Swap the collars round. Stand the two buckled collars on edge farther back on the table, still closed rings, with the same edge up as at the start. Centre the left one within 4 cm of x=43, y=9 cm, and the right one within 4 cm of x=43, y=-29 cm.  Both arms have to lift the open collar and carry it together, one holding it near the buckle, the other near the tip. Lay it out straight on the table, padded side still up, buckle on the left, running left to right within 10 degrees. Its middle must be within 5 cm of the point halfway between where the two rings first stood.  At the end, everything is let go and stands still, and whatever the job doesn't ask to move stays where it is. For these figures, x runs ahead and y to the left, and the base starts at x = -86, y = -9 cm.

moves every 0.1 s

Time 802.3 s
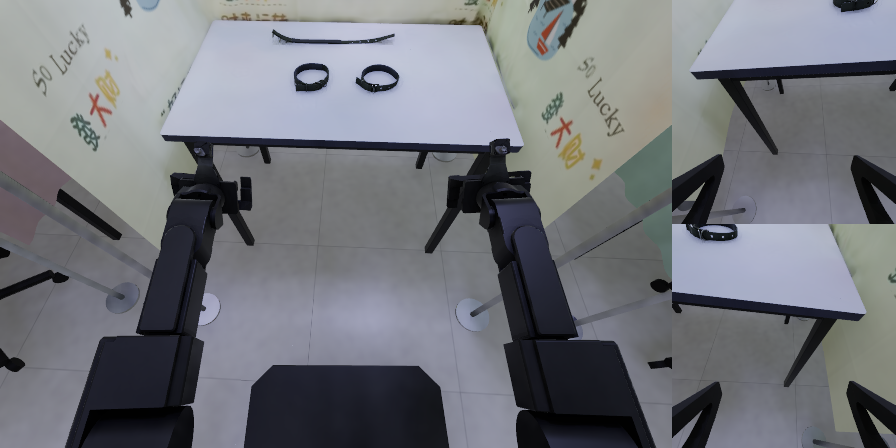C560 R574626351510552585599485497099e578606233 L437629352491552585599513502099e432606234

R500494500e500494500 L500494500e500494500 B500500498
R504488500e501486500 L498486501e499486501
R504481500e501479500 L498479501e499479501
R503474500e501473500 L499473501e500473501
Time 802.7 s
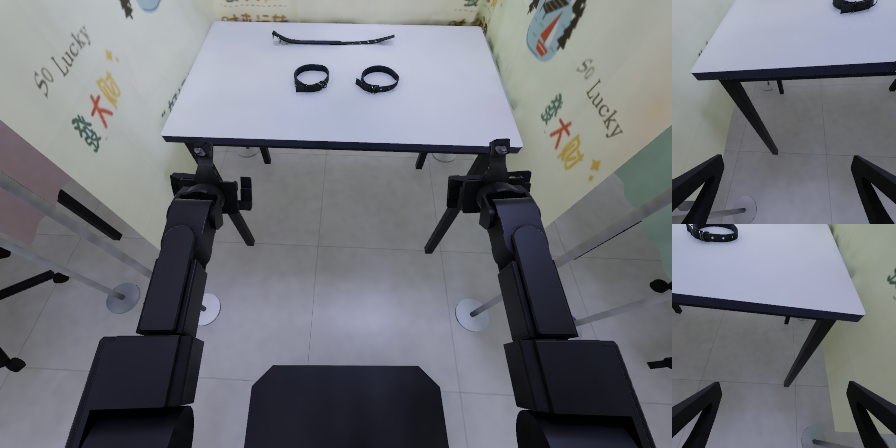C560 R574626351510552585599485497099e578606233 L437629352491552585599513502100e432606234

R503469500e501469500 L499468501e500469501
R502466500e501465500 L499464501e499465501
R502467500e501465500 L499464501e500465501
R501469501e500468500 L501467502e501469501
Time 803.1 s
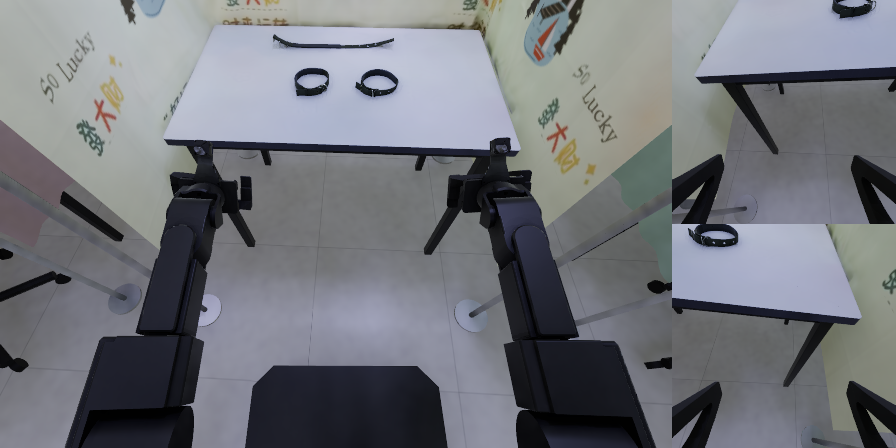C560 R574626351510552585599485497099e578606233 L437628352491553584599513502100e432606234

R501475501e500471500 L500473502e501472500
R501479501e500474500 L499477501e501475501
R501481500e500477500 L498480501e500477500
R502484500e500480500 L498484500e500480501
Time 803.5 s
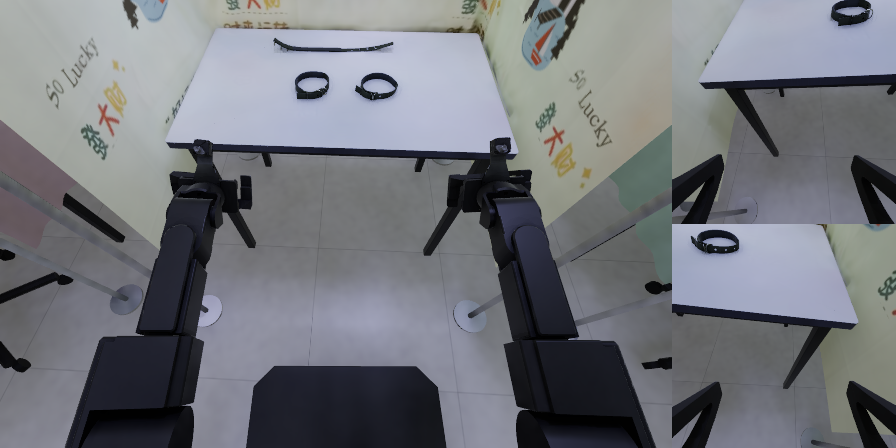C560 R574626351510551585599485497099e578606233 L437628352491552585599513502100e432606234

R502486500e501483500 L497487500e499483501
R503489499e501486500 L497489500e499486500
R503492500e501489500 L497492500e499489501
R502495500 L498495500
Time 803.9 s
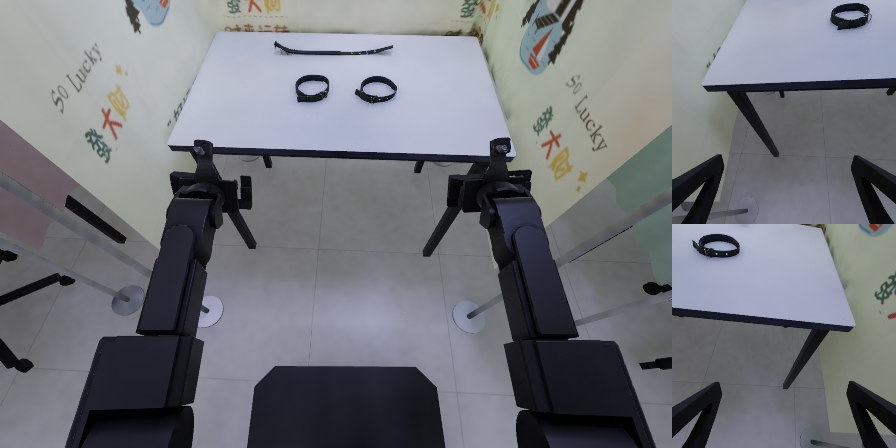C560 R574626351510551585599485497099e578606233 L437628352491552585599513502100e432606234

R502497500 L498497501
R502499500
R502499500 L499498501
R502500500 L500498501
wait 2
B505500500
B510500500
B515500500
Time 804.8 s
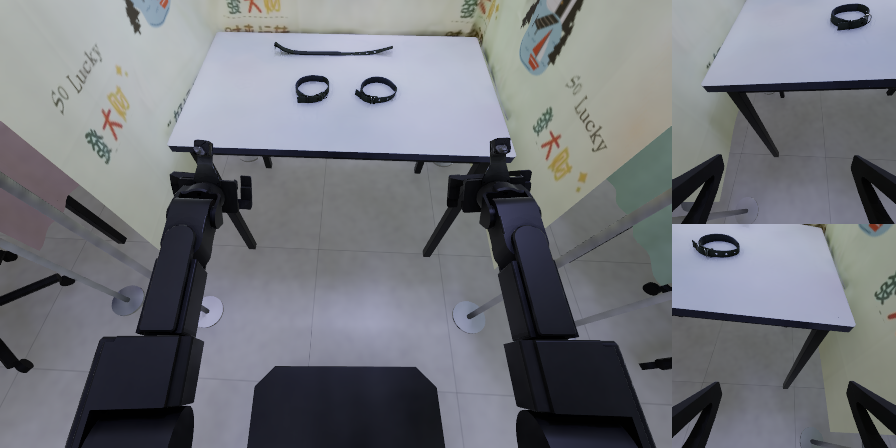C560 R574626351510552585599485497099e578606233 L437628352491552585599513502100e432606234

B518501500
B520501500
B520501500
B521501500
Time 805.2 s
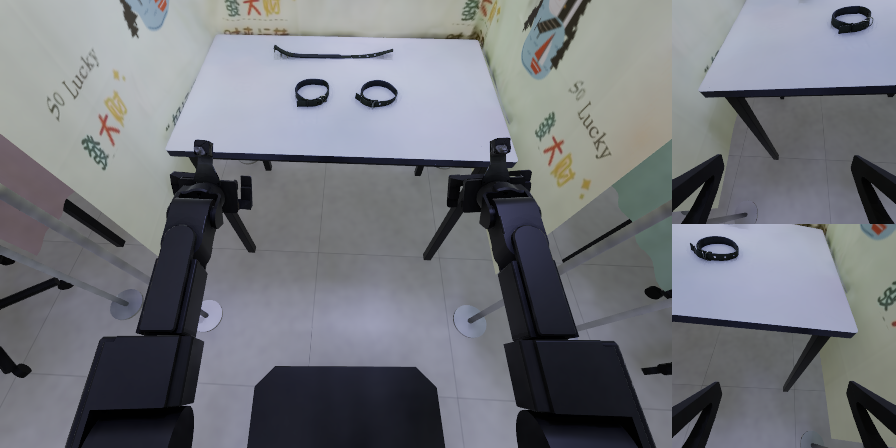C560 R574626351510552585599485497099e578606233 L437628352491552585599513502100e432606234

B521501500
B521502500
B521502500
B520502500
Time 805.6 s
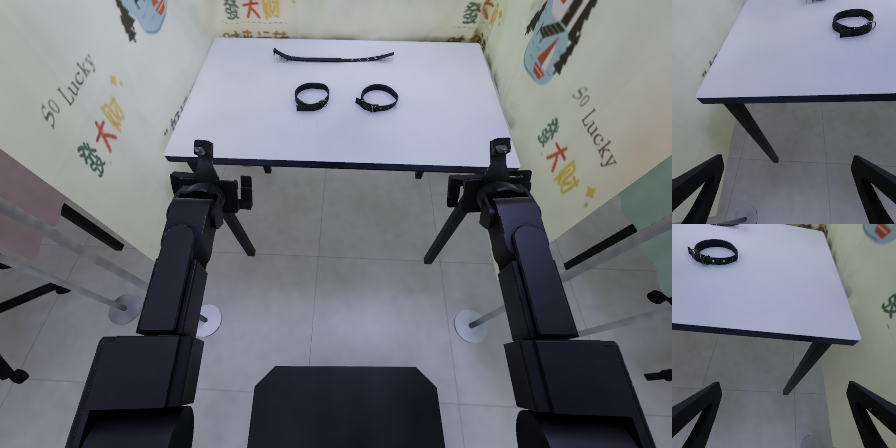C560 R574626351510552585599485497099e578606233 L437628352491552585599513502100e432606234

B520502500
B520502500
B520502500
B521502500
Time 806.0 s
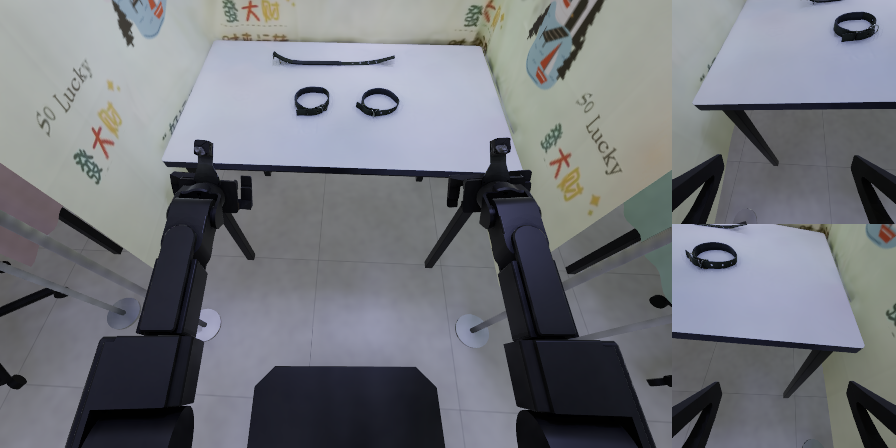C560 R574626351510552585599485497099e578606233 L437628352491552585599513502100e432606234

B521502500
B521502500
B521502500
B520502500
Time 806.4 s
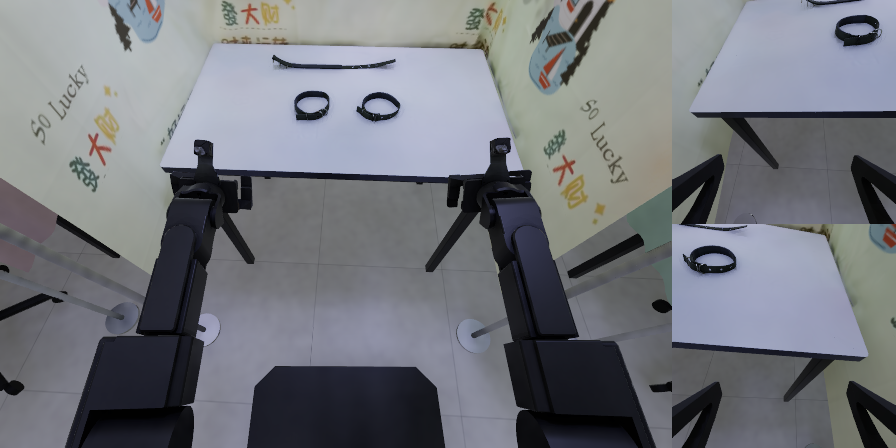C560 R574626351510552585599485497099e578606233 L437628352491552585599513502100e432606234

B520502500
B520502500
B520502500
B520502500
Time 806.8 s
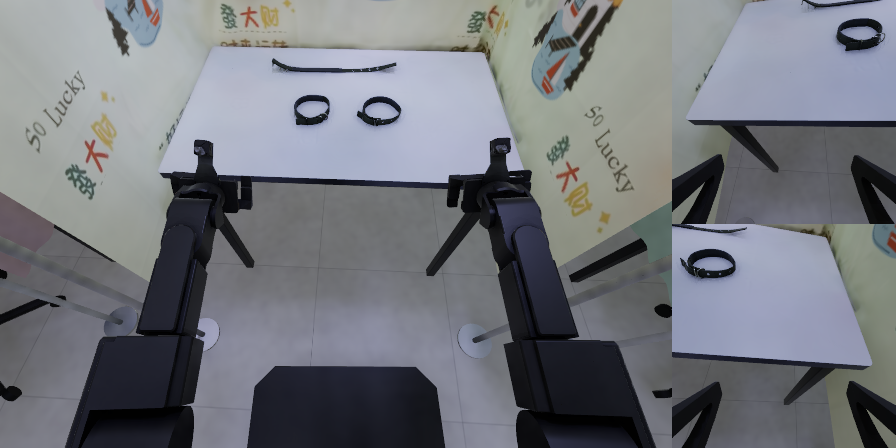C560 R574626351510552585599485497099e578606233 L437628352491552585599513502100e432606234

B521502500
B521502500
B521502500
B521502500
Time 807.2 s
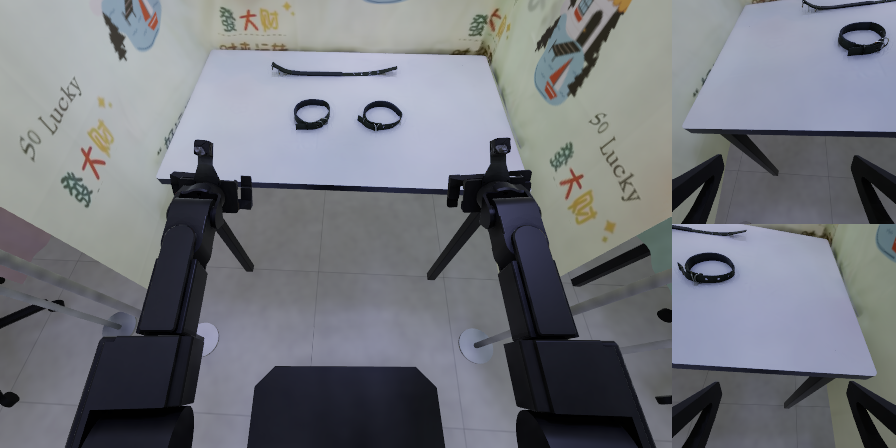C560 R574626351510552585599485497099e578606233 L437628352491552585599513502100e432606234

B520502500
B520502500
B520502500
B520502500
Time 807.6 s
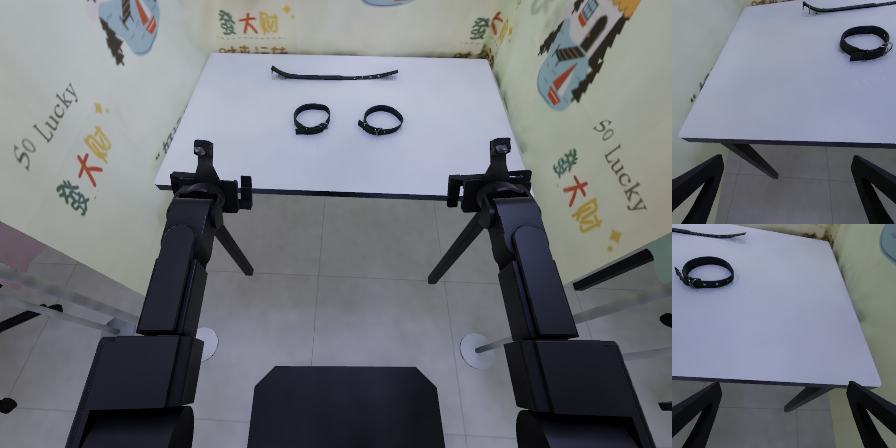C560 R574626351510552585599485497099e578606233 L437628352491552585599513502100e432606234

B521502500
B521502500
B521502500
B521502500
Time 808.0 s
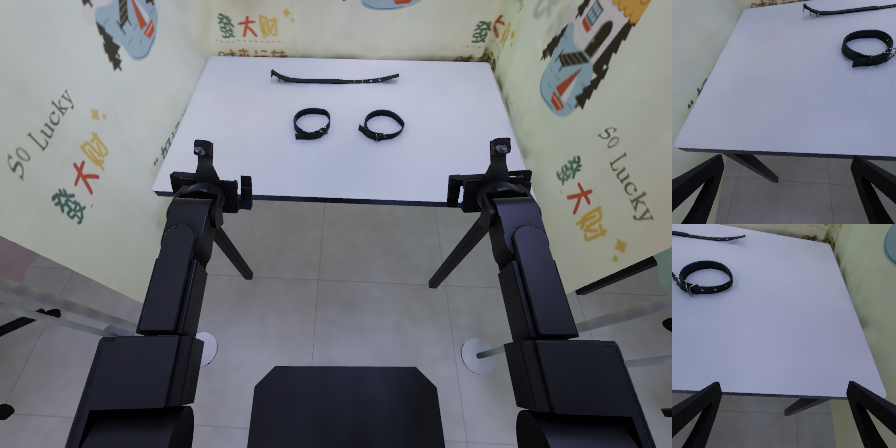C560 R574626351510552585599485497099e578606233 L437628352491552585599513502100e432606234

B521502500
B520502500
B520502500
B520502500
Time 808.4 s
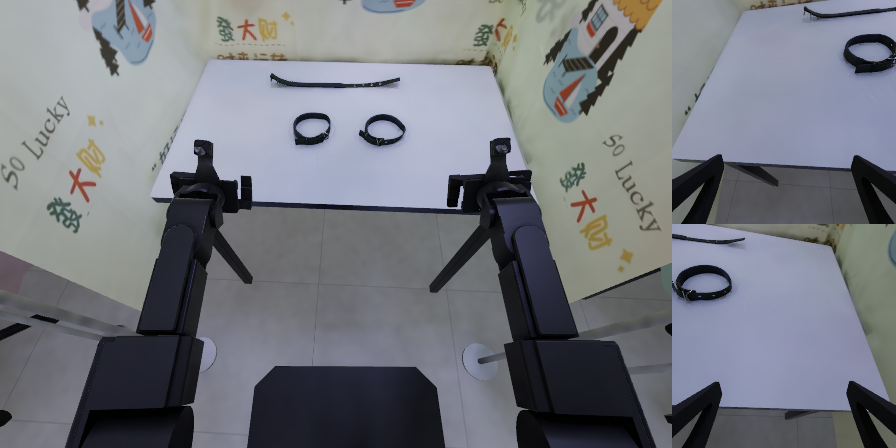C560 R574626351510552585599485497099e578606233 L437628352491552585599513502100e432606234

B520502500
B521502500
B521502500
B521502500
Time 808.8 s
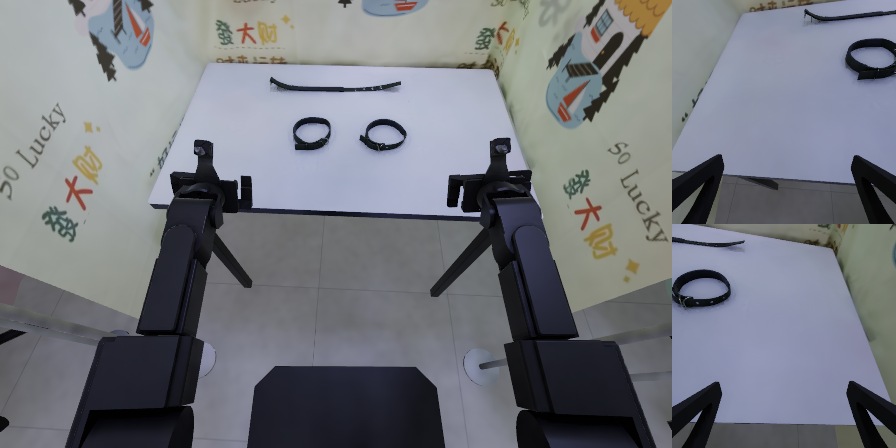C560 R574626351510552585599485497099e578606233 L437628352491552585599513502100e432606234

B521502500
B520502500
B520502500
B520501500
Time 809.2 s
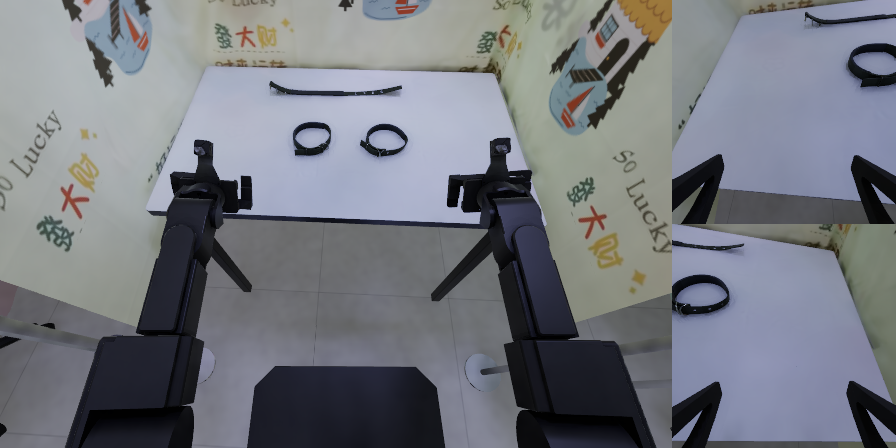C560 R574626351510552585599485497099e578606233 L437628352491552585599513502099e432606234

B520501500
B521502500
B521502500
B521502500
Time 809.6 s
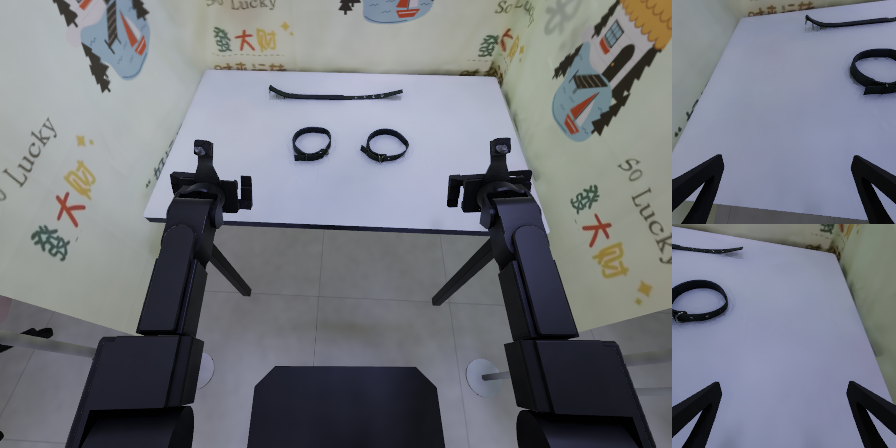C560 R574626351510552585599485497099e578606233 L437628352491552585599513502099e432606234

B521502500
B520502500
B520502500
B520502500
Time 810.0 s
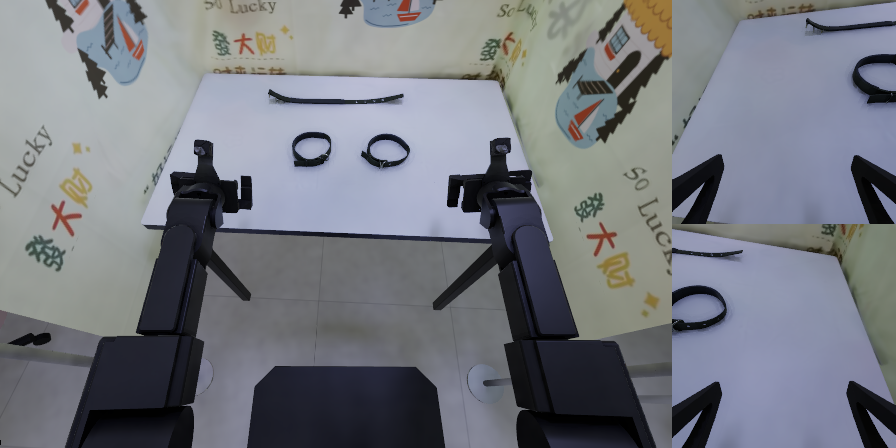C560 R574626351510552585599485497099e578606233 L437628352491552585599513502099e432606234

B520502500
B521502500
B521502500
B521502500
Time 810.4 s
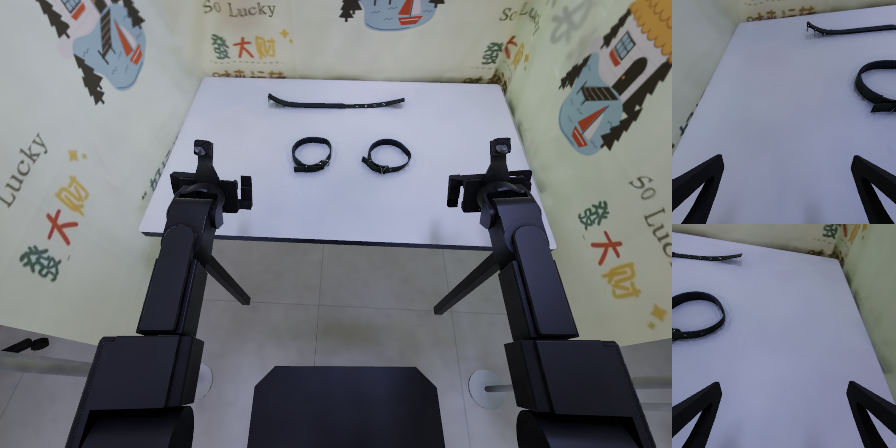C560 R574626351510552585599485497099e578606233 L437628352491552585599513502099e432606234

B521502500
B521502500
B520502500
B520502500
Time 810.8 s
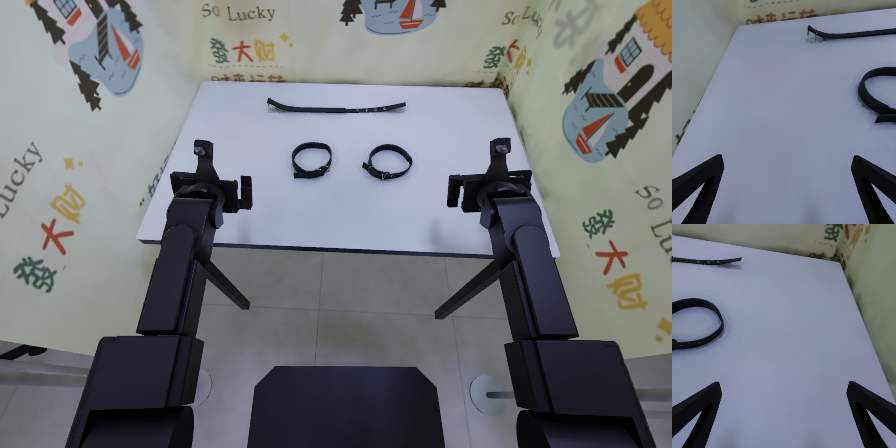C560 R574626351510552585599485497099e578606233 L437628352491552585599513502099e432606234

B520502500
B520502500
B521502500
B521502500
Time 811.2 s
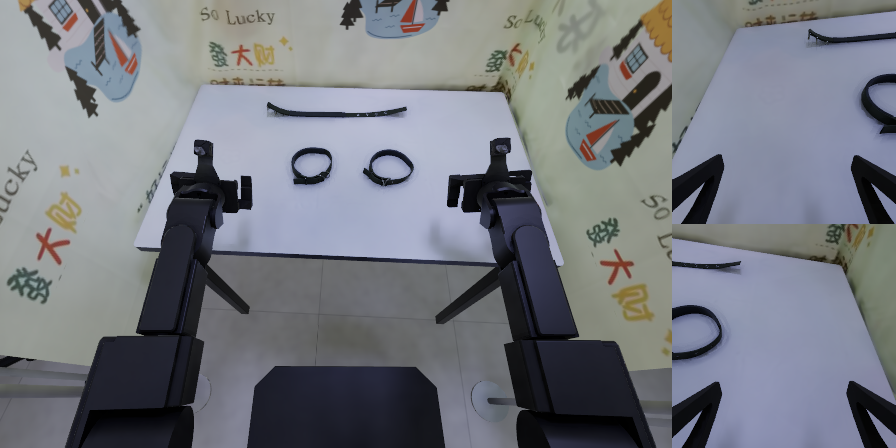C560 R574626351510552585599485497099e578606233 L437628352491552585599513502099e432606234

B521502500
B521502500
B520502500
B520502500
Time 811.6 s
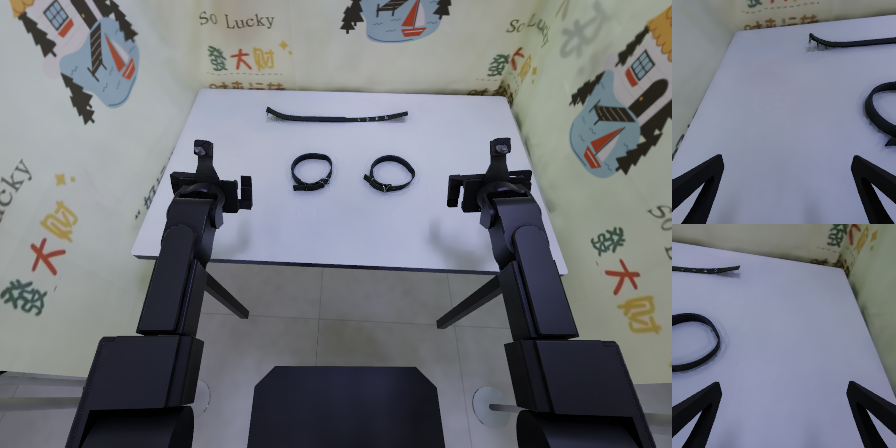C560 R574626351510552585599485497099e578606233 L437628352491552585599513502099e432606234

B520502500
B520502500
B521502500
B521502500
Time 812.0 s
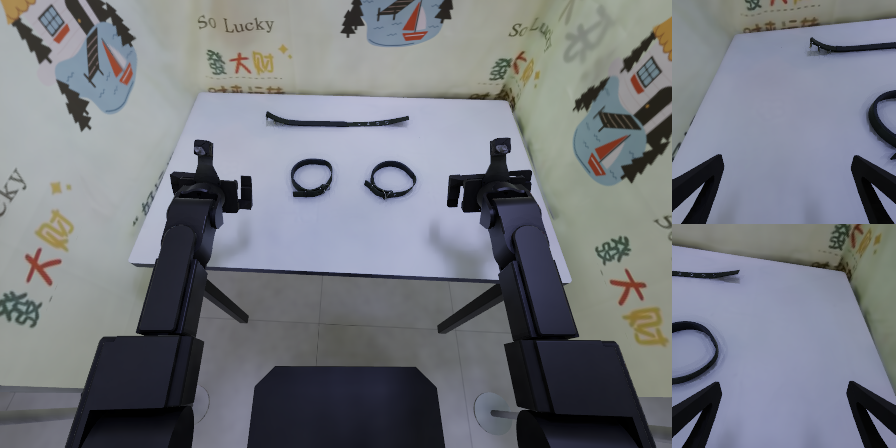C560 R574626351510552585599485497099e578606233 L437628352491552585599513502099e432606234

B521502500
B521502500
B520502500
B520502500
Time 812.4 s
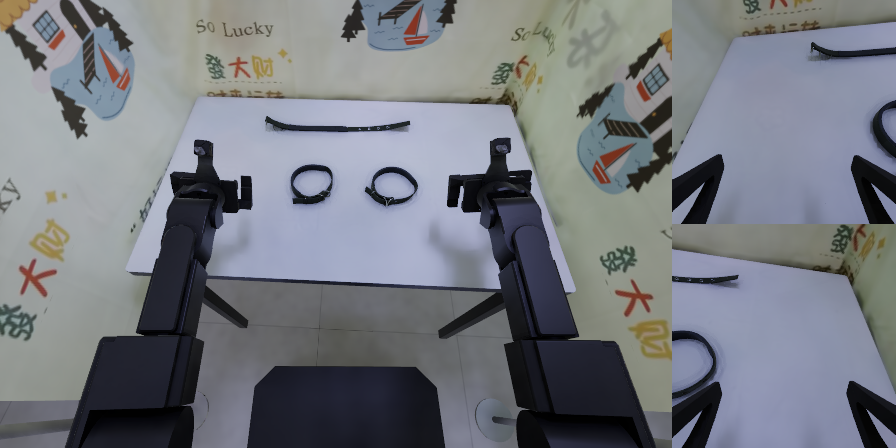C560 R574626351510552585599485497099e578606233 L437628352491552585599513502099e432606234

B520502500
B520502500
B521501500
B521501500
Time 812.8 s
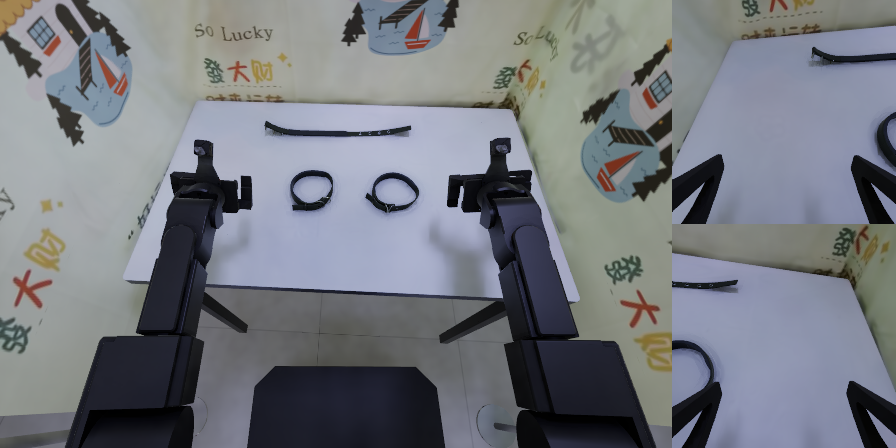C560 R574626351510552585599485497099e578606233 L437628352491552585599513502099e432606234

B521502500
B521502500
B520502500
B520502500
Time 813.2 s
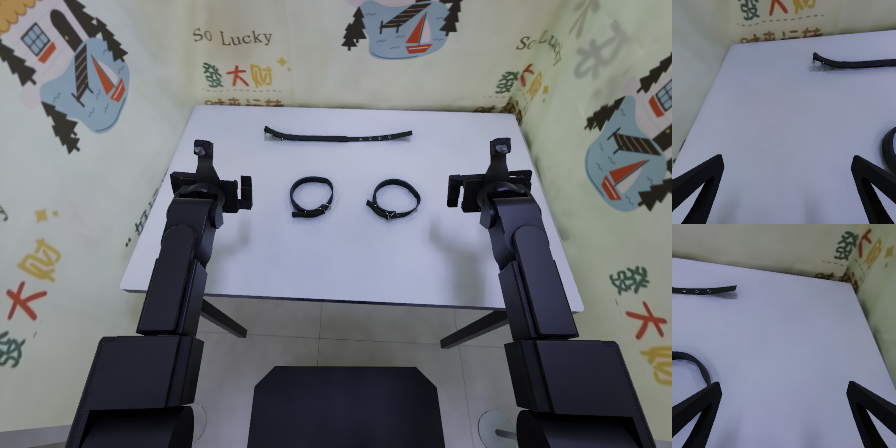C560 R574626351510552585599485497099e578606233 L437628352491552585599513502099e432606234

B520502500
B520502500
B521502500
B521502500
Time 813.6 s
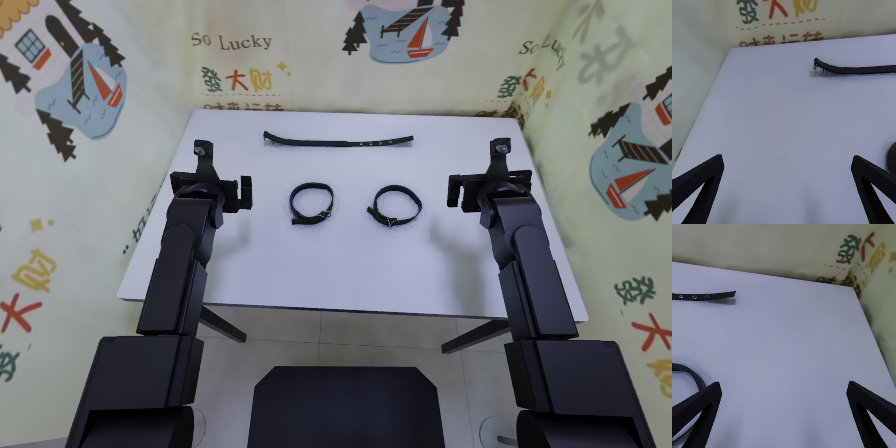C560 R574626351510552585599485497099e578606233 L437628352491552585599513502099e432606234

B521502500
B521502500
B520502500
B520502500
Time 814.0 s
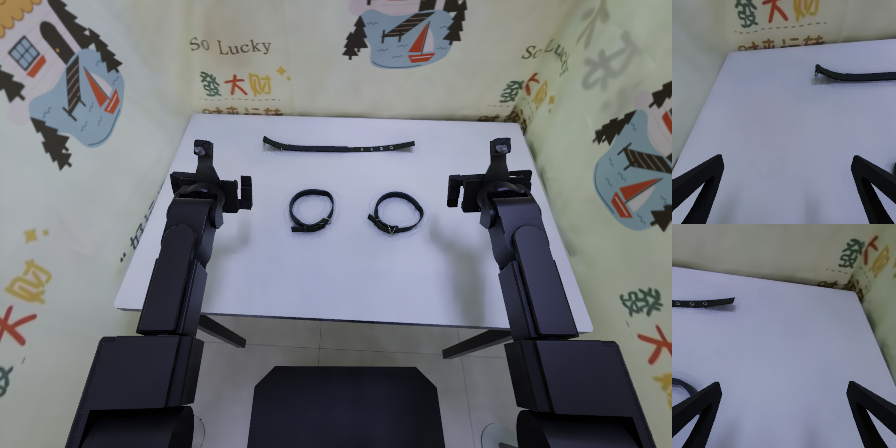C560 R574626351510552585599485497099e578606233 L437628352491552585599513502099e432606234

B520502500
B520502500
B521502500
B521502500
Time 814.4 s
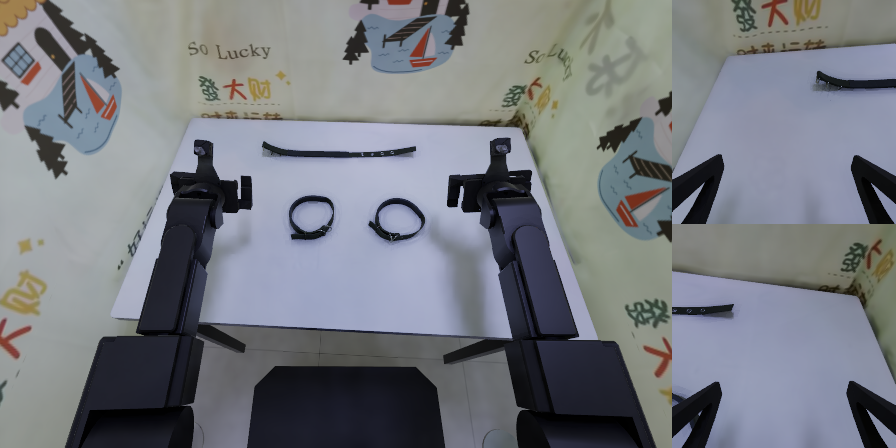C560 R574626351510552585599485497099e578606233 L437628352491552585599513502099e432606234

B521502500
B521502500
B520502500
B520502500
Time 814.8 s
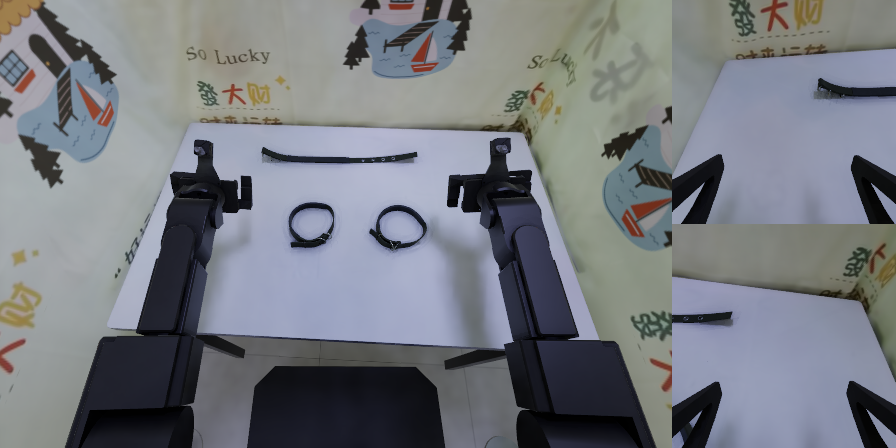C560 R574626351510552585599485497099e578606233 L437628352491552585599513502099e432606234

B520502500
B520502500
B521502500
B521502500
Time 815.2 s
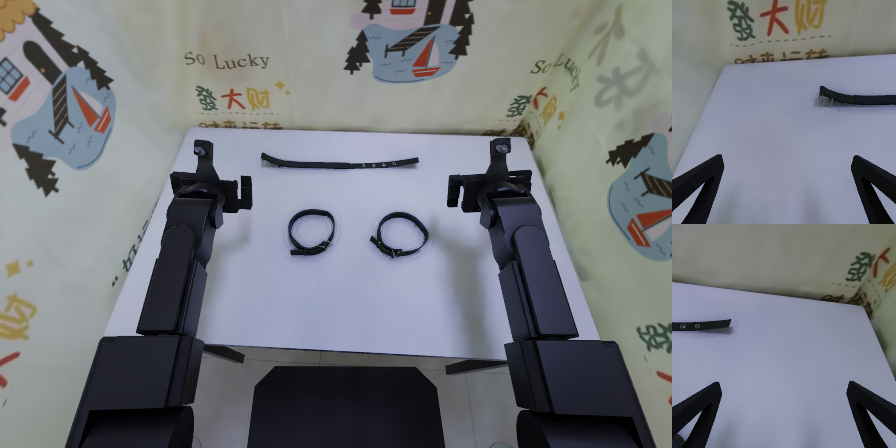C560 R574626351510552585599485497099e578606233 L437628352491552585599513502099e432606234

B521502500
B521502500
B521502500
B520502500
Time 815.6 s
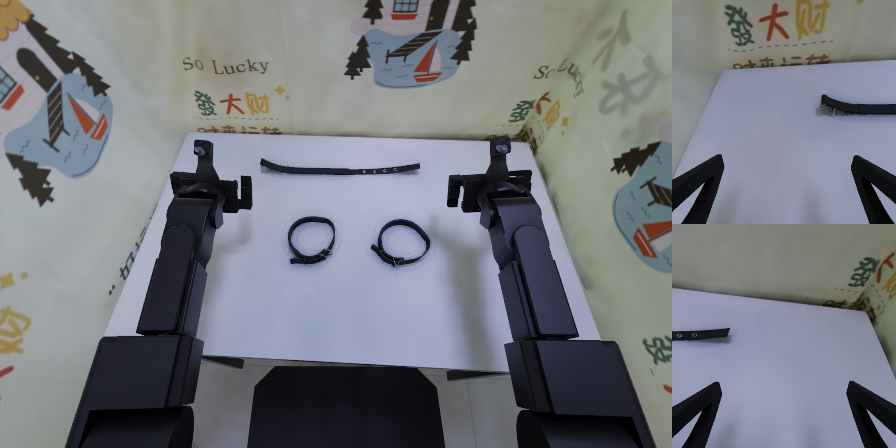C560 R574626351510552585599485497099e578606233 L437628352491552585599513502099e432606234

B520502500
B520502500
B520501500
B521501500
